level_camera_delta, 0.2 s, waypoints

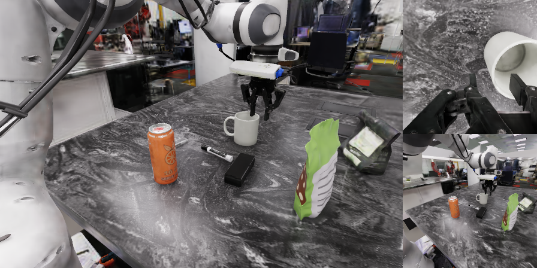R 184 288 677, 0 100 0, -76 0 65, 45. Camera 397, -1 47 88, 100 3 0

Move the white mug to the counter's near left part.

R492514492500500500501
